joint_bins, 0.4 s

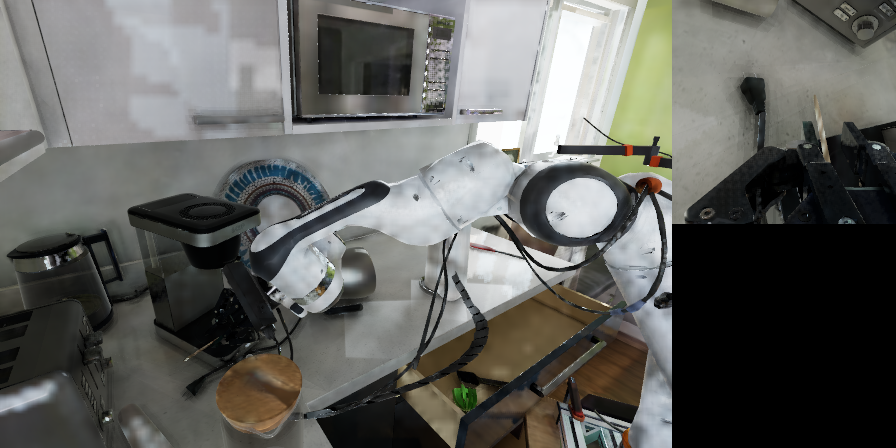R joints -6 33 18 -97 62 167 48, 802 137 92, 63 43 -65, 78 -31 55, 25. Camera 324 535 568, 40 -84 -36, -90 -43 0

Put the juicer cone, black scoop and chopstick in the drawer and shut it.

129 130 127 130 127 128 129 76
